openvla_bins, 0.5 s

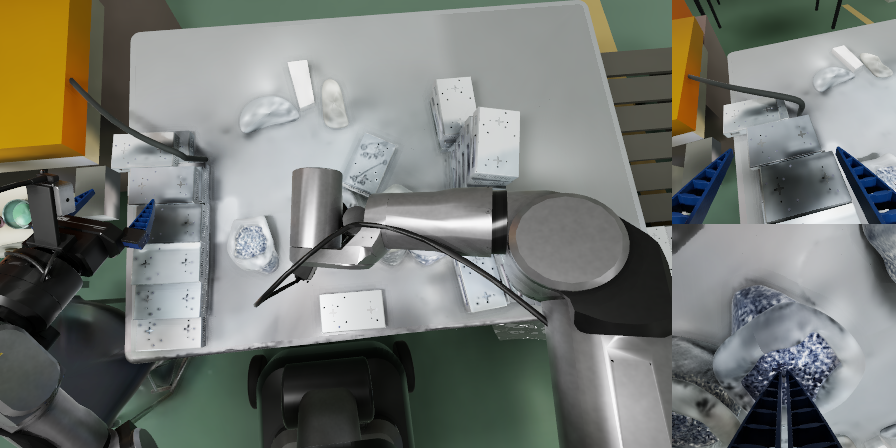R -9 -2 701, 6 3 100, -90 -42 7, 4. L -367 -38 561, 11 -68 72, 99 16 0, 101. Camera 754, 1 -18 -98

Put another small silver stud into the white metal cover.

128 126 116 112 123 148 0 128 128 128 128 128 128 255
